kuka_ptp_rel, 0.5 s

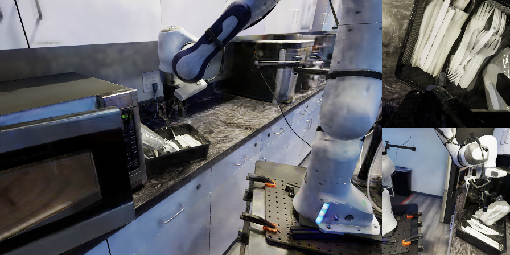R joints -20 3 7 -131 -18 140 24, 533 -154 166, 8 -21 -97, 42 90 -16, 66. Camera 232 618 497, 26 -87 -41, -96 -28 -1

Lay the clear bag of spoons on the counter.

PTP_REL {A1 2.99, A2 1.62, A3 1.89, A4 1.42, A5 -10.15, A6 3.04, A7 0.33}
GRIP(87.3)
